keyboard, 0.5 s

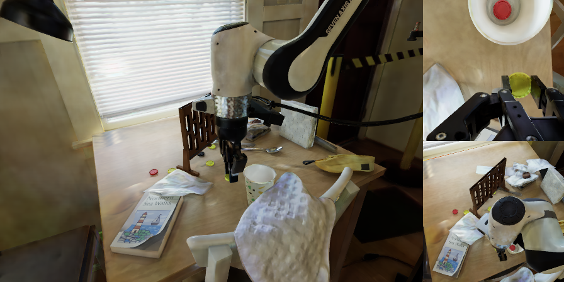R 28 364 492, -2 100 -1, 28 -1 -96, 29. Camera 501, -3 47 88, 100 6 0

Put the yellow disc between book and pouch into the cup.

> d45 f50 w23 e3 x29
